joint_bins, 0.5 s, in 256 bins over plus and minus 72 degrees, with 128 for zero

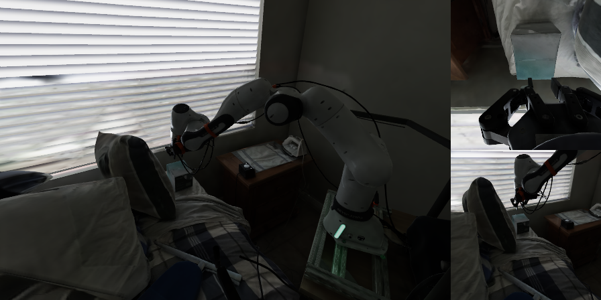R joints 5 50 0 -74 -25 143 52, 834 40 236, 38 -20 -90, 47 88 0, 38. Camera 98 761 816, 45 -75 -48, -86 -51 0

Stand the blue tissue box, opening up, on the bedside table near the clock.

127 132 128 123 126 138 129 110
